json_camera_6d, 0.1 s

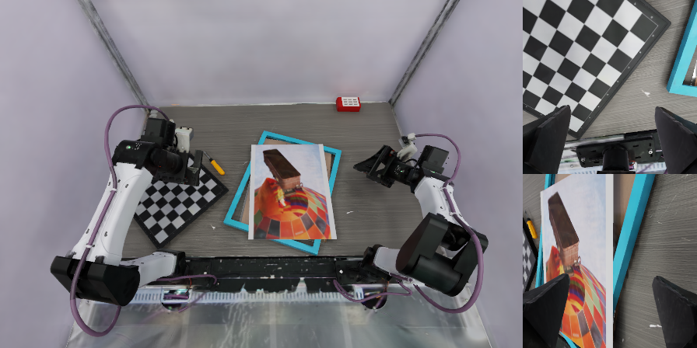R 348 -13 829, -48 -35 80, 74 34 59, 80. L -236 16 751, 9 9 99, 99 13 -10, 79. Camera 856, -2 -50 -87
{"right": {"position": [0.348, -0.013, 0.829], "rotation": [0.479, -0.873, -0.097, 0.736, 0.338, 0.587], "gripper": 0.080}, "left": {"position": [-0.236, 0.016, 0.751], "rotation": [0.138, -0.988, 0.074, 0.986, 0.130, -0.100], "gripper": 0.079}}

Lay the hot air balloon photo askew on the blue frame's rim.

{"right": {"position": [0.358, -0.016, 0.815], "rotation": [0.452, -0.883, -0.125, 0.776, 0.320, 0.544], "gripper": 0.080}, "left": {"position": [-0.236, 0.016, 0.751], "rotation": [0.136, -0.988, 0.073, 0.987, 0.129, -0.100], "gripper": 0.080}}
